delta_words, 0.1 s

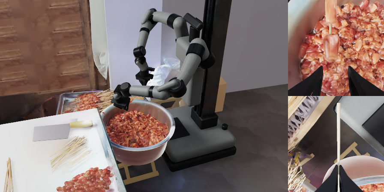R 4 1143 1779, 1 100 0, 87 -1 -49, 2. L -119 1148 1545, 21 93 32, 87 -3 -49, 37. Camera 1601, 0 56 83, 100 0 0

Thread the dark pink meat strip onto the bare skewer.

R right 0 tipaway 0 close 2 L left 4 up 3 away 4 tipaway 1 tipleft 1 close 5
